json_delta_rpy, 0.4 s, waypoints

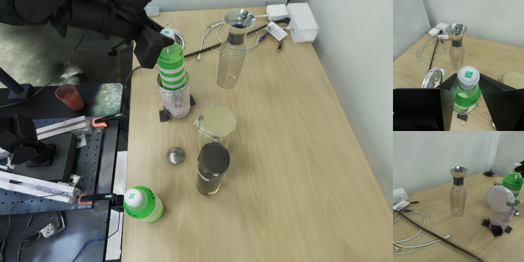R 379 163 292, 75 32 -57, 39 -92 1, 28. Camera 417 -244 616, 4 46 -89, 100 -7 1

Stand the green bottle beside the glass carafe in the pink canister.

{"arm": {"position": {"x": -0.2, "y": 0.0, "z": -38.5}, "rotation": {"roll": 0.2, "pitch": -0.1, "yaw": -0.7}, "grip": 0.00}}
